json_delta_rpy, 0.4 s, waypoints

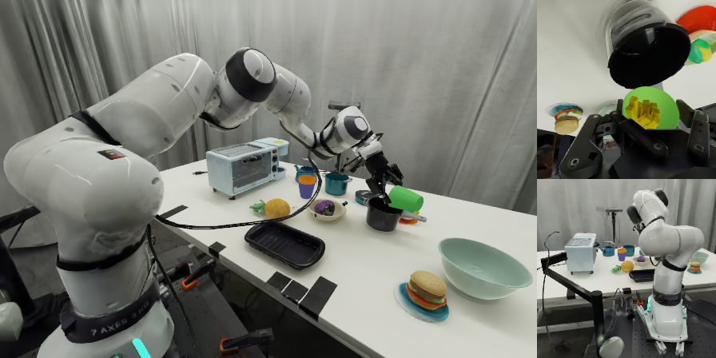R 783 -122 131, 9 -61 -79, 97 -11 20, 77. Camera 28 -379 468, 58 73 -37, 78 -62 0

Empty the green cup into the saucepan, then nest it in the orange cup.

{"arm": {"position": {"x": 11.8, "y": 13.5, "z": 0.1}, "rotation": {"roll": -14.6, "pitch": 0.9, "yaw": -0.2}, "grip": 0.43}}
